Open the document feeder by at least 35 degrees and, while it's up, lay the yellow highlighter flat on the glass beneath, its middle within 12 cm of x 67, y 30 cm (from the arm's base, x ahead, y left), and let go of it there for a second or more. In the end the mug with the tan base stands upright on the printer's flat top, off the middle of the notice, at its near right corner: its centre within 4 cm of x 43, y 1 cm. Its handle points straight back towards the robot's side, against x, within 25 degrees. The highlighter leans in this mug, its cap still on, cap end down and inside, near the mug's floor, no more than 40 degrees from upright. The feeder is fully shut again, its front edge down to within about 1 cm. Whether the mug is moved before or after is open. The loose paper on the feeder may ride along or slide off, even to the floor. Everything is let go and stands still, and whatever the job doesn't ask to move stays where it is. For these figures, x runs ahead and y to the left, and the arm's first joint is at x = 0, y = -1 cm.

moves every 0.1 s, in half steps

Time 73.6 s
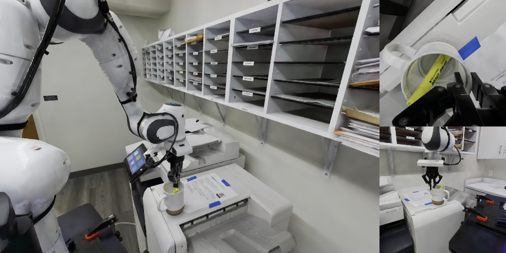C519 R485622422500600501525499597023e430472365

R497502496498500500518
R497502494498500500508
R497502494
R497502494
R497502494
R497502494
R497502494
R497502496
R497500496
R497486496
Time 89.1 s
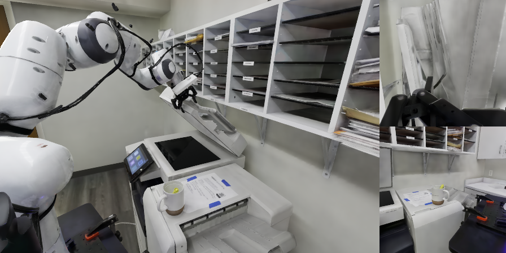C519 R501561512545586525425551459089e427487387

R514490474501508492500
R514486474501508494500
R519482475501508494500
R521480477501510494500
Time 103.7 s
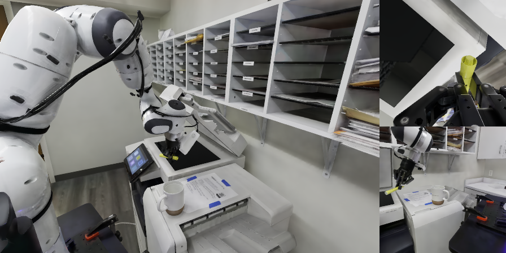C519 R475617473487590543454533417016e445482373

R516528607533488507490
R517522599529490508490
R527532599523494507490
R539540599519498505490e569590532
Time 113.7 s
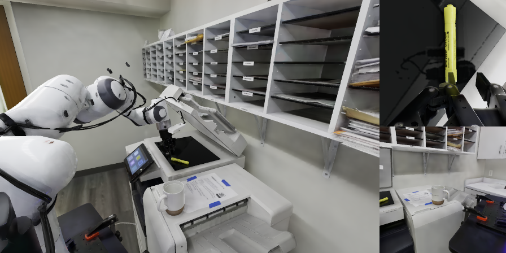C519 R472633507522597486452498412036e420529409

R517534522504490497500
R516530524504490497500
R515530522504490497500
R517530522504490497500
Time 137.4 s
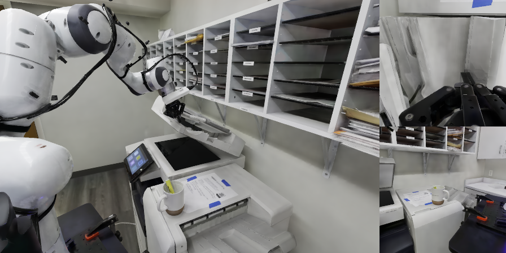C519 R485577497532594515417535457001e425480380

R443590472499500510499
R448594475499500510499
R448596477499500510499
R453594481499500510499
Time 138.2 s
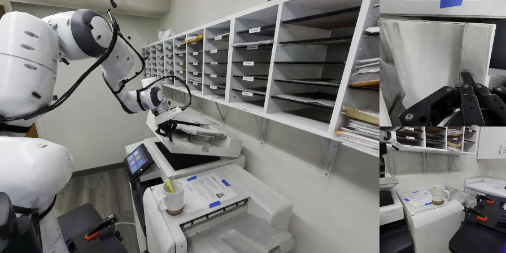C519 R473601489526596510415528455001e424483383

R466610501500502512499
R470602502502502512499
R473602506502502512499
R475602508502502514499
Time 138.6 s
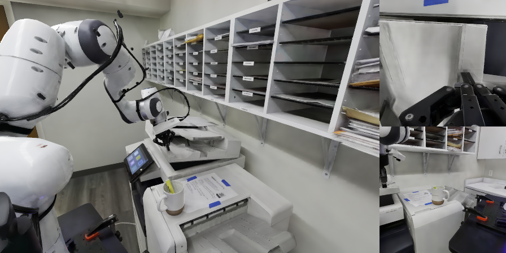C519 R469614487523597508414524454001e425487387

R481578511504504512499
R486570514504502512499
R490566516503502510499
R492562517505502509499
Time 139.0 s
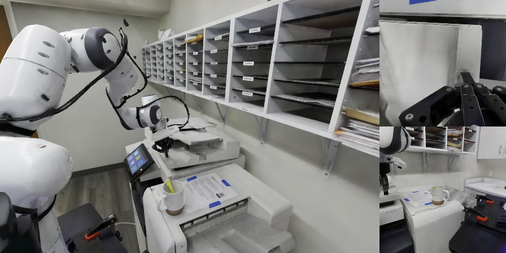C519 R467623485520598507414521454001e426491390

R493562519505502509499
R495560521505502509499
R497554523505502507499
R498544525505502507499
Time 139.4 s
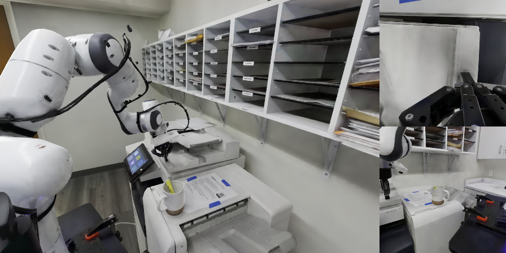C519 R467629484519598506413520455001e427493392

R500540526505502507499e525534519
R500538528505502507499
R502538528505502505499
R502534530507500505499
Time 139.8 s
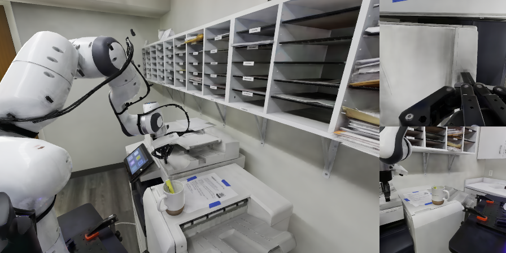C519 R466631484517598506413518455001e428495393

R502534530507500503499
R502534530507500503499
R504532530507500503499
R504532530507500503499
R504530530507500503499
R504530530507500503499
R504530530507500503499
R504530530507500503499
R504530530507500503499
R504530530507500503499
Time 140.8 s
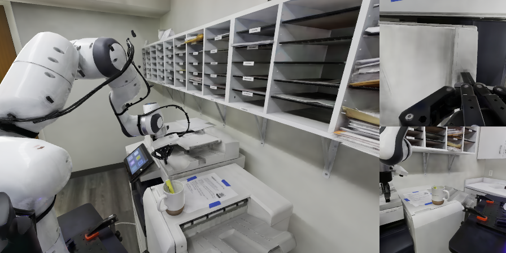C519 R466632484517598506413518455001e428495393

R502514528507500503514
R502498528507500503510
R493456523505500503540
R482416515505500503540
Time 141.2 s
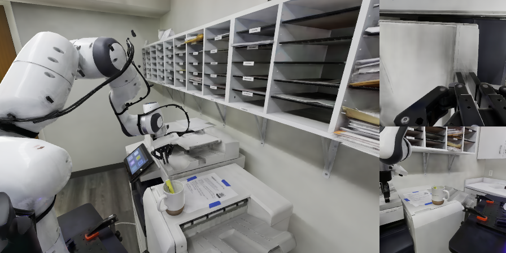C519 R466630485517598507413518455019e428494392

R468384505505500503540
R454366491503500504540
R455390480503500504540
R460420478501502504540
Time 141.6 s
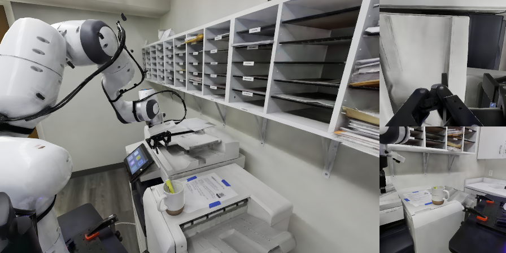C519 R461613486517598508413519455058e425485385

R475458481500502502535
R488484490500502502526
R495498497500502502516
R500502500500502502507
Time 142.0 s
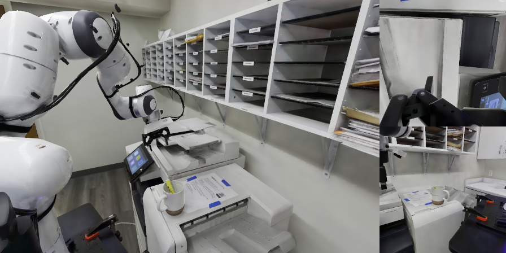C519 R459610483516598507413518455089e424482382

R501500504
R501498506
R501496508
R501496508
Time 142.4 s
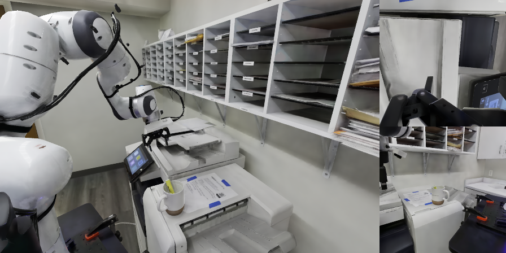C519 R458610483516598507412518455089e424482382

R501496508
R501496508
R501498506
R501500506
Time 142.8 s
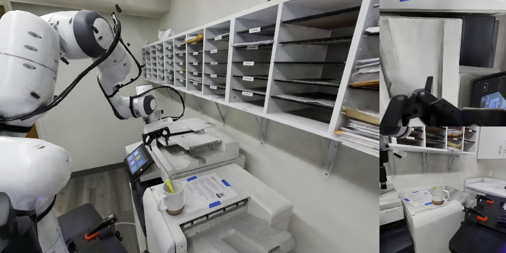C519 R459610483516598508412517455089e425482382

R499500504
hold
hold
hold
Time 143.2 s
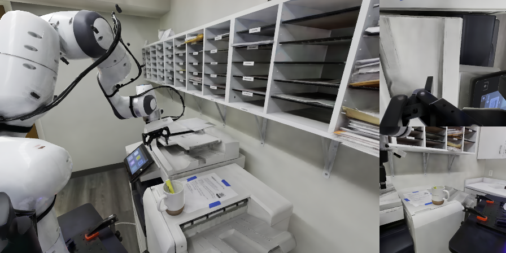C519 R459609484516598508412518455089e425482382

hold
hold
hold
hold
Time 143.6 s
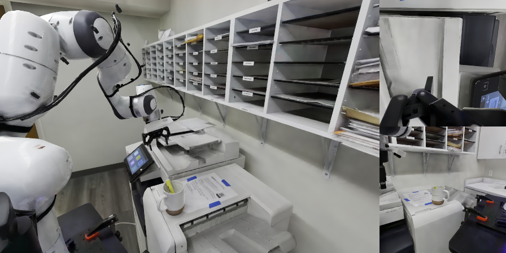C519 R458609484516598508412518455089e425482382

hold
hold
hold
hold
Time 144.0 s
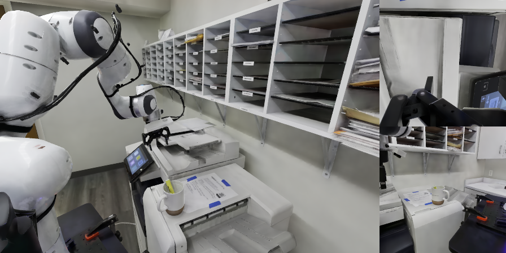C519 R458610483516598508412517455089e425482382

hold
hold
hold
hold
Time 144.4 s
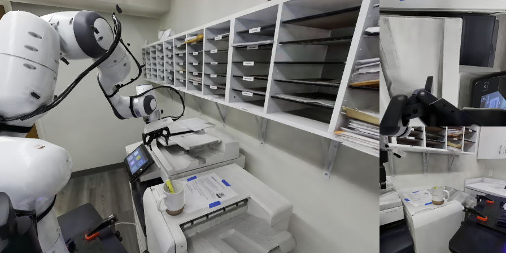C519 R459610484516598508412517455089e425482382

done
